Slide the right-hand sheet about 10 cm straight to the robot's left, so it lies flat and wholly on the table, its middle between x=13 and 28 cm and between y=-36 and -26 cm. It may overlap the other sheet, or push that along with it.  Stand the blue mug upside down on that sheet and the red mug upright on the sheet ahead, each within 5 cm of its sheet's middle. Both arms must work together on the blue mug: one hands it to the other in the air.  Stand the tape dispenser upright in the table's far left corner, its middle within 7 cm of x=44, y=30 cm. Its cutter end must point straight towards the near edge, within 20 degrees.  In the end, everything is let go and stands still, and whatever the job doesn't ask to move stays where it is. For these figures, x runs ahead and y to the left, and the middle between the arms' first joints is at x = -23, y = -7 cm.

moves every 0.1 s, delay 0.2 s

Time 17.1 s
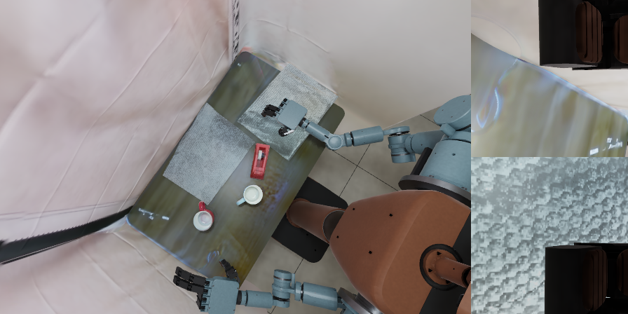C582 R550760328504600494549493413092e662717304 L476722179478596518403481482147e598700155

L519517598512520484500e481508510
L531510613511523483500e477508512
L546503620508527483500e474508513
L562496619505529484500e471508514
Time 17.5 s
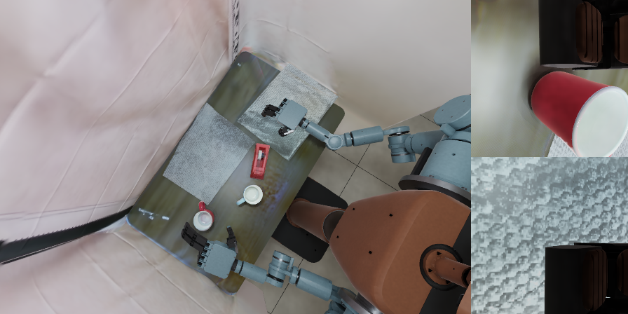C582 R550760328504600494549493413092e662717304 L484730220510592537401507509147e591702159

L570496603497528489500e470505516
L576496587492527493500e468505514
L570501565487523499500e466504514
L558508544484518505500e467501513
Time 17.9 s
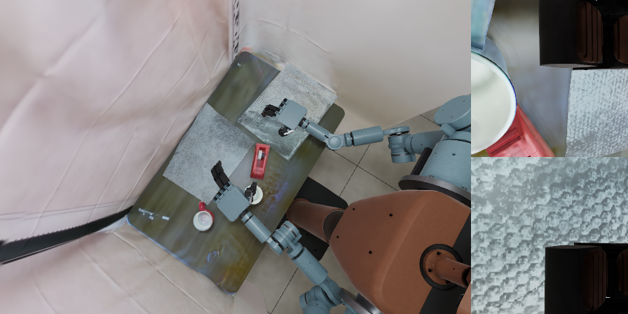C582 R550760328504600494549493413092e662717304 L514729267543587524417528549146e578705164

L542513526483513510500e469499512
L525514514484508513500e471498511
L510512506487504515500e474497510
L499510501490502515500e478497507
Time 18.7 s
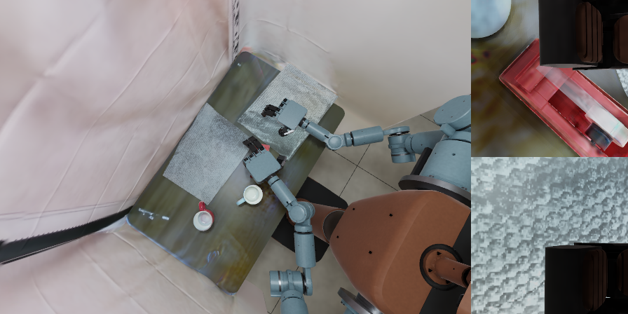C582 R550760328504600494549493413092e662717304 L533738280520597483420526554146e558704171

hold
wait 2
L499504500499501500487
L499509500499501500487
L499511500
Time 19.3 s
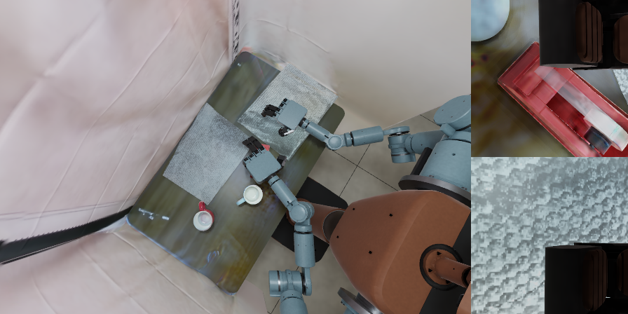C582 R550760328504600494549493413092e662717304 L532739280519597482420526554136e558704171

L499511499
L499511499
L499511500e490500500
L498511500e489500500
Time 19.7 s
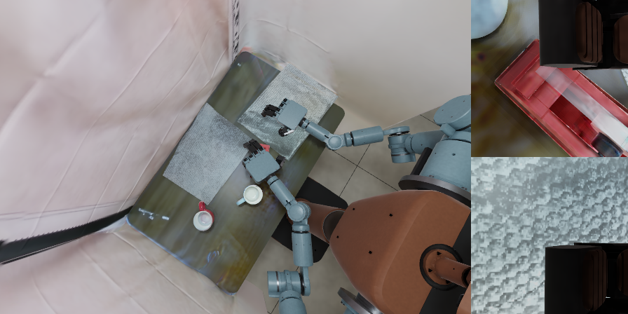C582 R550760328504600494549493413092e662717304 L532744280520596482420526554132e556704171

L497510500
L499510500
L499511500
L499511500
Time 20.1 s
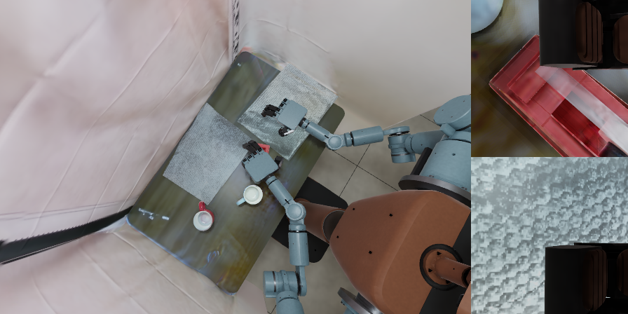C582 R550760328504600494549493413092e662717304 L532748280520596482420526554132e553704171

L499511500
L499510500
L499508500
L496504502500500500472
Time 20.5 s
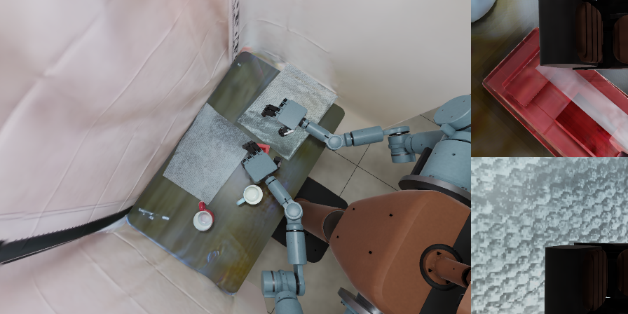C582 R550760328504600494549493413092e662717304 L531753280520596482420526554132e551704172

L493501504500500500472
L496500502500500500460
L499500500500500500460
L500500500500500500460
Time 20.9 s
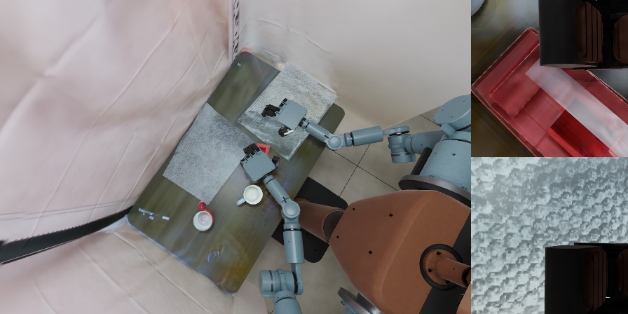C582 R550760328504600494549493413092e662717304 L530754281519596482420526554078e550703172

L500500500500500500460
L500500500500500500460
L501500500500500500460
L500500500500500500460
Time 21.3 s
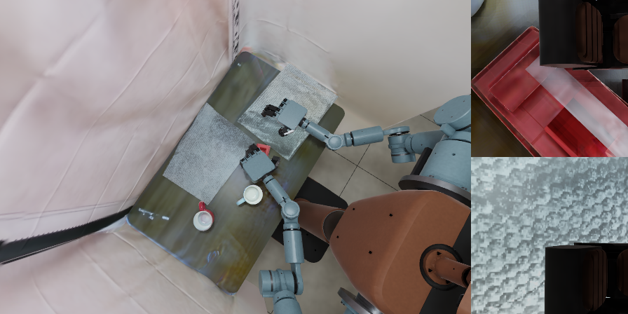C582 R550760328504600494549493413092e662717304 L530754281519597482420526554070e550703172

L500495500
L500490500
L496484501501500499460
L493478502503500499460
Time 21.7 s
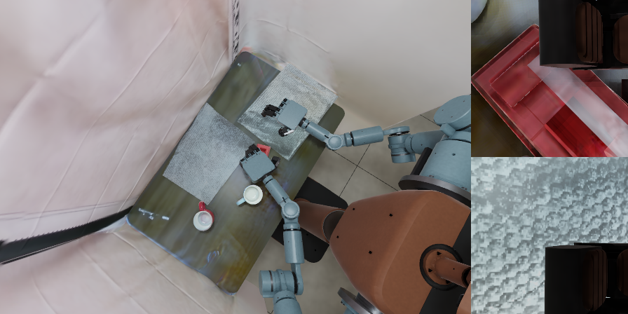C582 R550760328504600494549493413092e662717304 L529753280518596481420526554068e550704172

L484475505506499499460e486501497
L476474506507499499490e479500497
L471474507508500499490
L470476507508500498490
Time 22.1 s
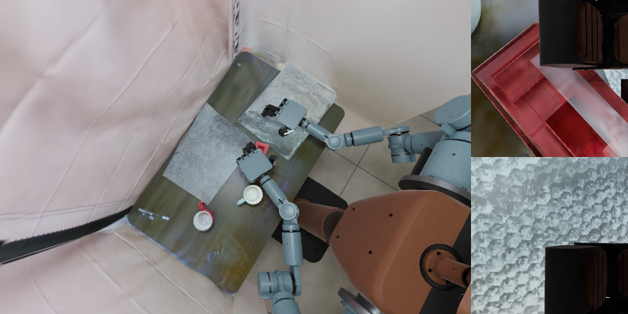C582 R550760328504600494549493413092e662717304 L523742282520597488420523555067e546704171

L469476506508499500490
L470476507509499499490
L470477506508500499490
L469476506508500499490
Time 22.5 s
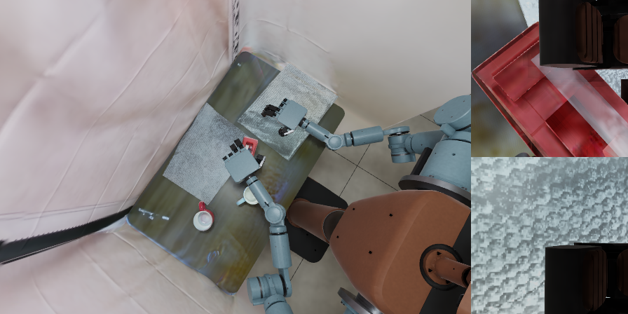C582 R550760328504600494549493413092e662717304 L510732285523597501420518558067e538703170

L469476507508499499490
L469475507508499500490
L478484504505500500490
L486491502503500500490
